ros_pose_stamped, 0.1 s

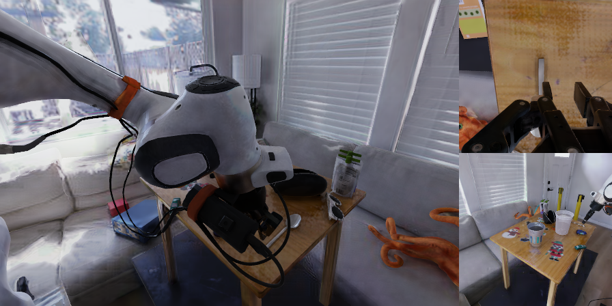R 440 -220 50, 34 2 -94, 1 100 3, 30. Camera 126 -458 399, 65 66 -39, 71 -71 -2
pose: {position: {x: 0.4399, y: -0.2203, z: 0.0501}, orientation: {x: 0.008, y: 0.985, z: 0.014, w: 0.172}}
gripper: {position: 0.0304}

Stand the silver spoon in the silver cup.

pose: {position: {x: 0.4446, y: -0.2399, z: 0.0502}, orientation: {x: 0.001, y: 0.985, z: 0.001, w: 0.174}}
gripper: {position: 0.0308}
